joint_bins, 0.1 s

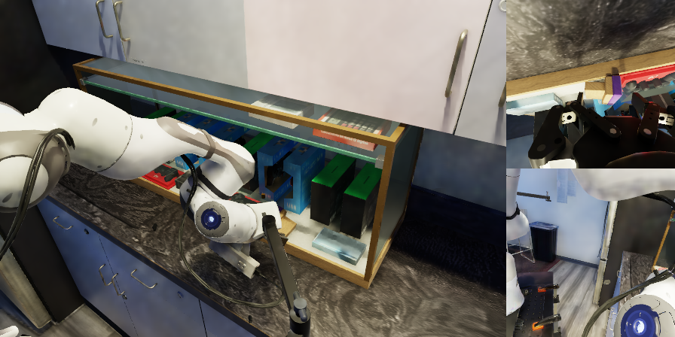R joints -47 28 1 -112 106 164 -108, 494 -509 91, 67 -28 -69, 55 81 21, 88. Camera -252 -552 793, 83 8 -56, 6 -100 -6

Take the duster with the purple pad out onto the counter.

128 132 128 132 128 128 128 253
